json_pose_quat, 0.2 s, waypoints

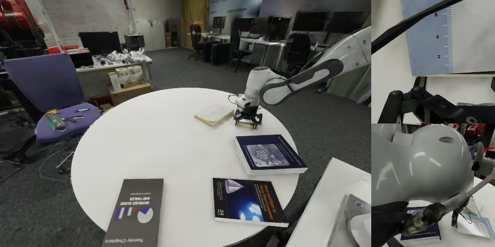R 545 -233 9, -1 1 -100, -89 -46 0, 87. Camera 228 464 562, 63 -50 -60, -64 -77 -3
{"arm": {"position": [0.545, -0.233, 0.009], "rotation": [0.004, -0.855, 0.518, 0.007], "gripper": 0.087}}

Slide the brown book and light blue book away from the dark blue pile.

{"arm": {"position": [0.572, -0.254, 0.013], "rotation": [0.008, -0.817, 0.576, 0.006]}}
